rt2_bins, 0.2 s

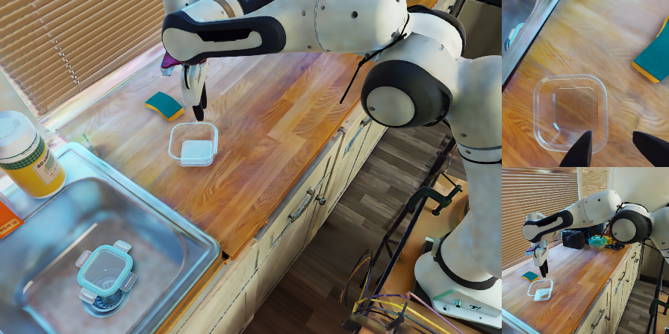R 699 -61 280, -13 14 -98, 41 -89 -18, 51. Camera 282 473 984, 26 -50 -82, -89 -46 0

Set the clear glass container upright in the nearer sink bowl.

0 128 129 129 128 128 128 104
